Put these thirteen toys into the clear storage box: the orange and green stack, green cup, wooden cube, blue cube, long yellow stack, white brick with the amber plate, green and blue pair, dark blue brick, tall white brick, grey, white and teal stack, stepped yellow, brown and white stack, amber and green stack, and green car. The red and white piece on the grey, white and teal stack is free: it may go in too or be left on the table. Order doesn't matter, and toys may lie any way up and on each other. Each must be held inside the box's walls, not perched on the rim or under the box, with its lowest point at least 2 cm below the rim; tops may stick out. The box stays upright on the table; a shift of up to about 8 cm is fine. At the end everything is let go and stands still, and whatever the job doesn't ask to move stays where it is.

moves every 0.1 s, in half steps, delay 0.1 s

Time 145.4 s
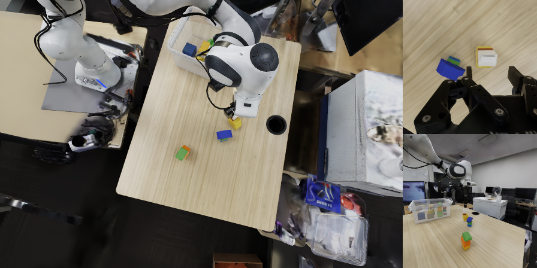C577 R535686319500600499580501560060e433584374

R497496505
R497496505
R495496504
R496498503
R495498502
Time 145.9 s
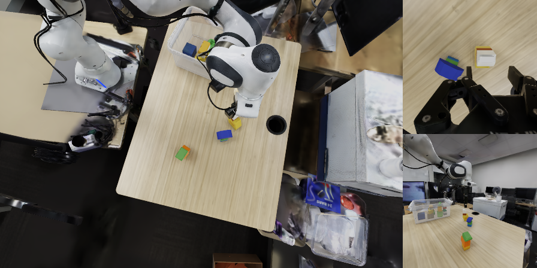C577 R535686320499600499579501561060e433584374

R496498503
R496498503
R496498503
R496498503
R496498503
R496498503
R496498503
R496498503
R496500503
R497500501
R497502501
R497502501
R497522501
R497540501
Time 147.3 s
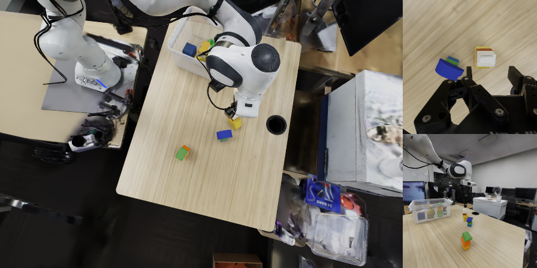C577 R534686320499600500579501561060e433584374

R500558500
R506572494
R512570491
R514566487
R516552488
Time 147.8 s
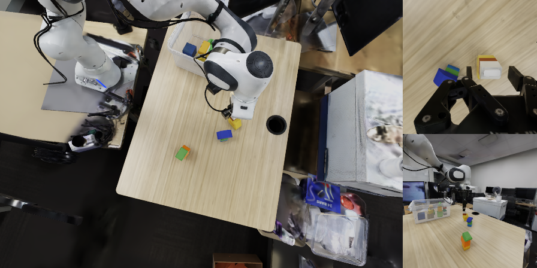C577 R532695321498600501579501561060e435585374

R516538488
R516526488
R516516488
R516512488
R516512488
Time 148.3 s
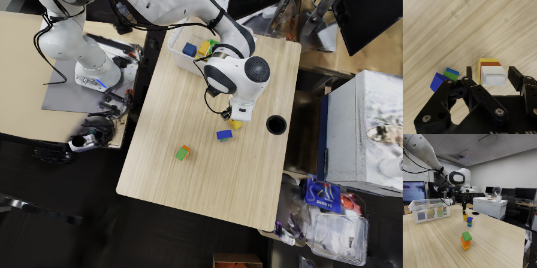C577 R532698321498600501579502561060e436587374

R516512488498500495460
R516512488498500495460
R513512489497500496460
R509510491498500499460
R506506497498500499462
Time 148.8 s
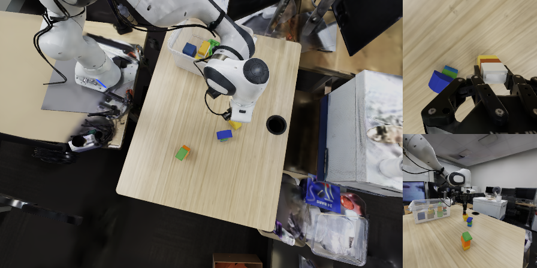C577 R534699320500600500579500561032e436587373

R505502498500500500468
R505502498500500500468
R505502498500500500468
R505502498
R505502498
R505502498
R505502498
R504488500
R504474500500498500490
R502448513500490500490
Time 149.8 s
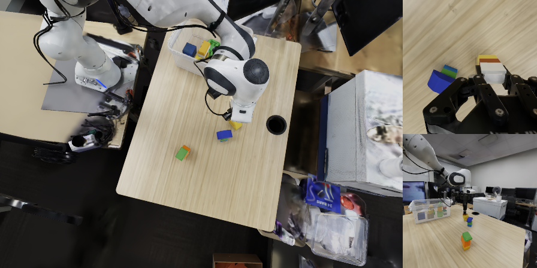C577 R534699320500600500579500561032e436587374

R498422524499482502490
R487398548501468503490
R477380565498456503490
R470372577498448503490
R463372582497444505490
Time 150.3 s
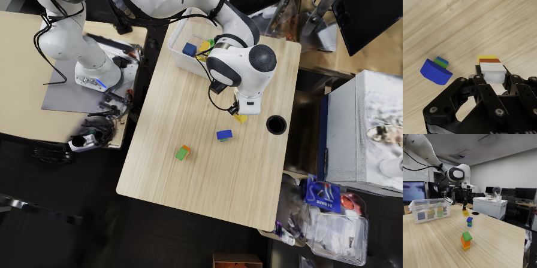C577 R538686327502600501566498575032e432583375

R458376584497444505490
R452382581495444504490
R452386578495444504490
R450388577494442506490
R450396577494442506490
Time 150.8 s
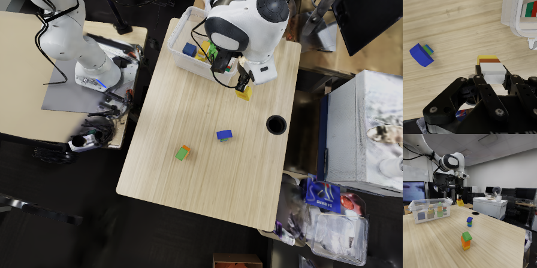C577 R536666343502600502535498594032e423576378

R451402576494444506490
R454420573494444503490
R459434569494444503490
R460456567494444503490
R458472566493444505490
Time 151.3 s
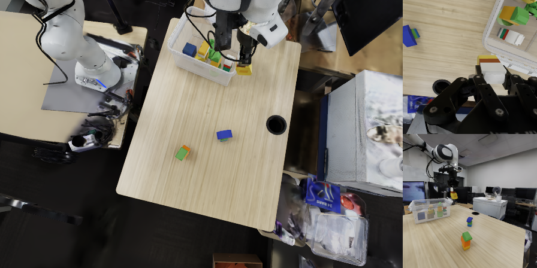C577 R534652358502600503500497600032e416572381

R457484565493444505490
R454490566491444504490
R454492566492444502490
R453492563492444502490
R455500564492444502490
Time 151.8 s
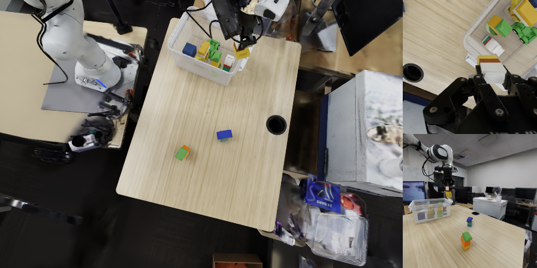C577 R532652373501600503464497593032e413571384

R456508562493444501490
R459522562491444500490
R461532561492444498490
R463542557492444498490
R464548556492446498490
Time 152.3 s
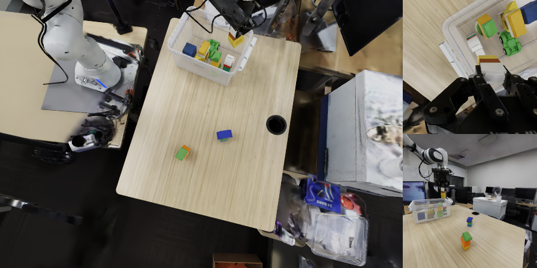C577 R529657388499600503434497575032e412571386

R465556549492450498490
R468562544492454498490
R471570539492458498490
R476576535492462498490
R479568525492468498490
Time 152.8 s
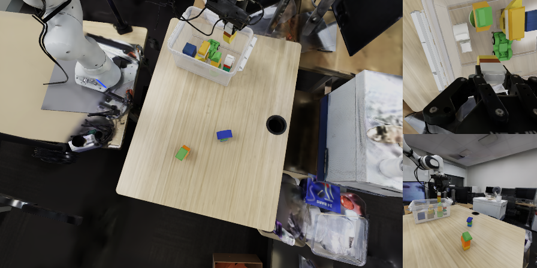C577 R526670399499600503415497553032e412571388

R482570515492474498490
R485570510493480496490
R487574502493486496490
R488572498492490498490
R488552493492494498490
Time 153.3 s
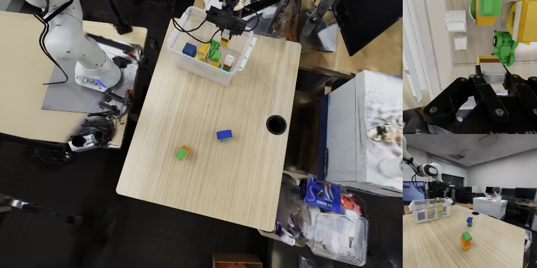C577 R526685403499600503410498543032e416573389

R489544491492496498490
R489536491492496498490
R489532491493496496490
R490522494493496496490
R490518494494496499490
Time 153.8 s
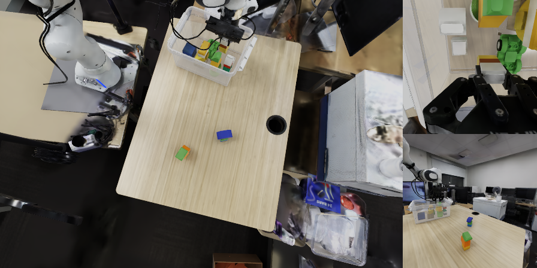C577 R526694403499600502410498543032e420575390

R488514493494496499490
R491512492494498499490
R491512492495498497490
R490512494495498497490
R490512494495498497490
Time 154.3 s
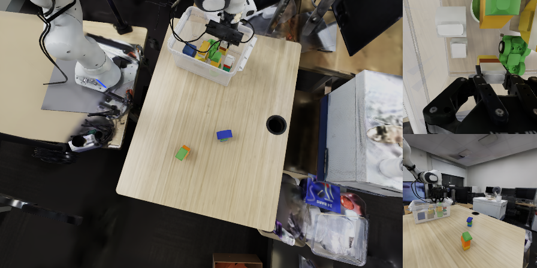C577 R526697403499600502410498543032e421575390

R488508493494498499490
R490504494494498499490
R490502494494498499490
R490500494494498499490
R490500494494498499490
R490500494494498499490
R490500494494498499490
R490500494494498499490
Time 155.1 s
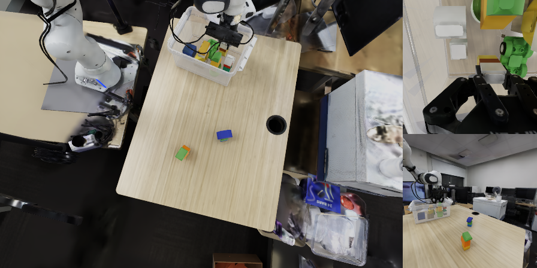C577 R525699403499600502409499542032e422576390

R490500494
R490500494
R491500492
R491500492
R491500492
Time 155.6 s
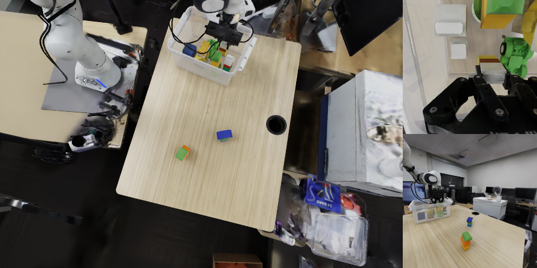C577 R525699403500600500409500541032e421576390

R492500493
R493500496
R496500500
hold
hold
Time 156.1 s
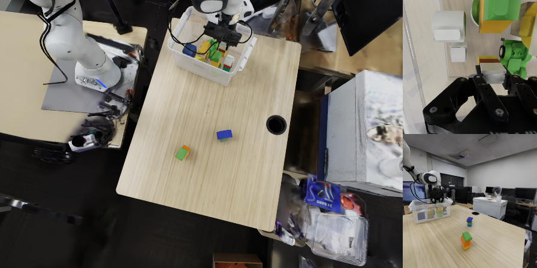C577 R524699402500600499409501542032e421575390

hold
R499500502502500501524
R499500502502500501524
R499500502502500501524
R503496502501500498516
R510492503501500498507
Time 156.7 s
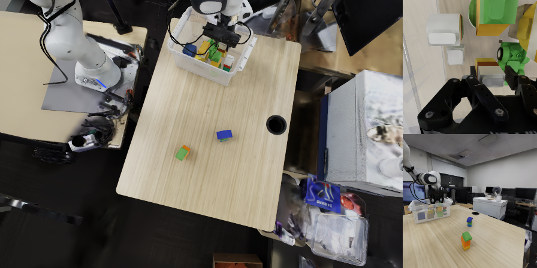C577 R523700401499600499409500542056e421575390

R510490503
R510490503
R510492503
R507494504
R505496503
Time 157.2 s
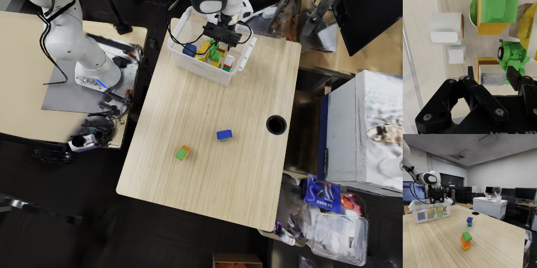C577 R524699402500600499409500542056e421575390

R503500504
hold
R499482502
R499464502
R498436499
R496414495
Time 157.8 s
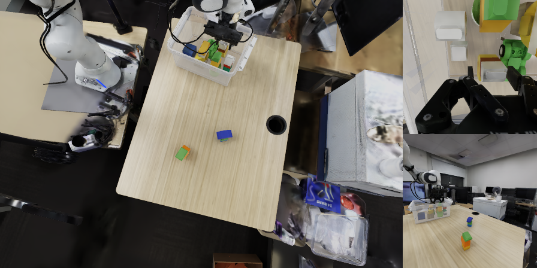C577 R525695402501600499409501542056e419574390

R494408474502508501500
R492412452502512501500
R491412414501522503500
R489412388501530503500
R493424386501530503500
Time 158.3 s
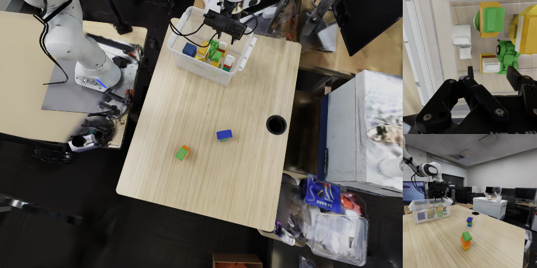C577 R525678393501600499413501549056e413571388

R492438395501530503500
R493462407501528503500
R494480412501528503500
R495498410501528503500
R497506407502528501500
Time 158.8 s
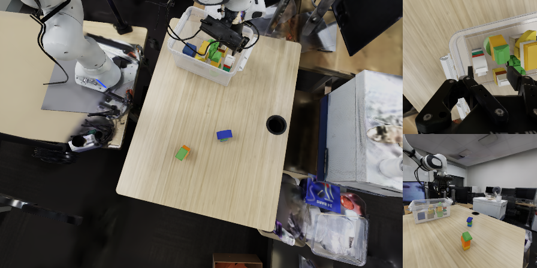C577 R524670373501600499423501563056e409570384

R498516405502528501500
R501524404502528501500
R503530408503528502500
R508538408503528502500
R513542407502528501500
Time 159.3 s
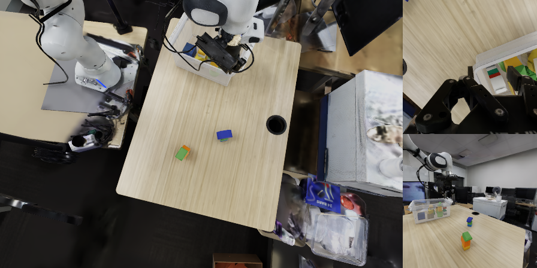C577 R522671355500600499434500575056e410570381

R518542407501526498500
R518546407501526498500
R517548409501526498500
R517548413501526498500
R518550411501526498500
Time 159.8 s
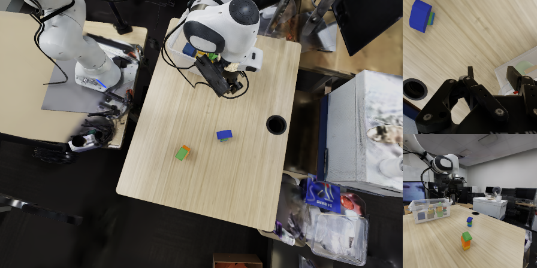C577 R522678339500600499447501585056e415572377

R519550410501526498500
R518550411501524498500
R517550409501526498500
R516552406501526498500
R517550409501526498500
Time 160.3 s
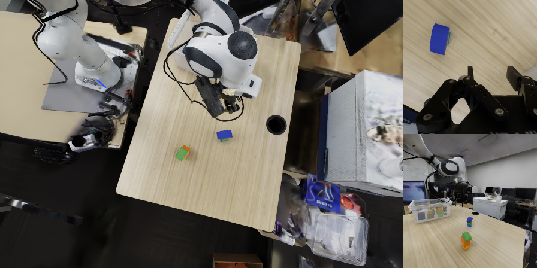C577 R522685323500600499460501592056e421576373

R518550411500524500500
R518546418500522500500
R518542427500520500500
R516538438501516498500
R516532451501514498500
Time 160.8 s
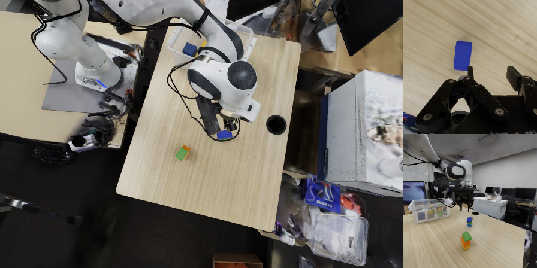C577 R522691310499600499472500596056e427581369

R514528459501512498500
R513524464501510498500
R511522467501508498500
R511522467501508498500
R509522471501508498500
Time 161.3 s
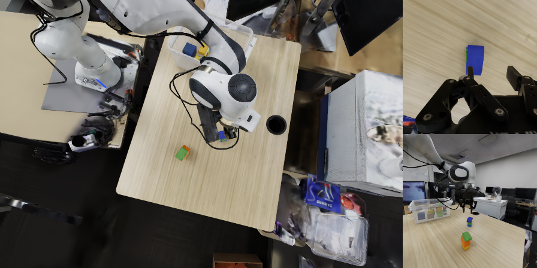C577 R523693305499600500476500597056e430583367

R508522473501508498500
R508522473500508500500
R509522475500506500500
R509520480
R509518484
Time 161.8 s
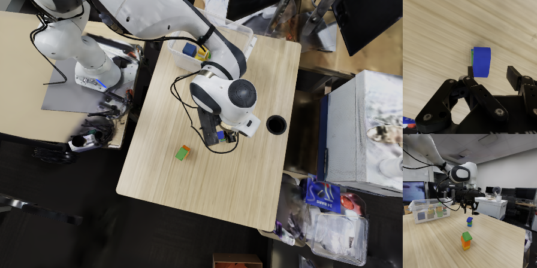C577 R523694302499600499479501598056e431584366

R508516486
R507514488
R506512490
R504510493
R504506497
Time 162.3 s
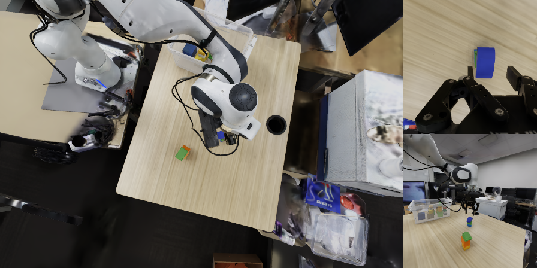C577 R523696300499600499480500598056e433586365

hold
hold
R501496503
hold
hold
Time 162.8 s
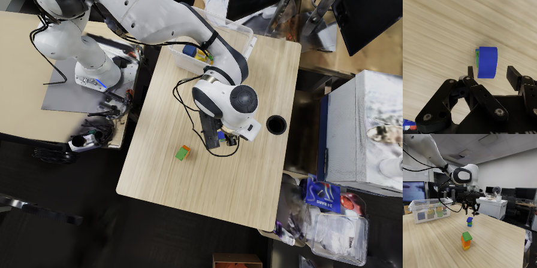C577 R524696300499600500480500598056e433586365

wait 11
R496500503
R496502503
R496502503
R495522502
R495540502
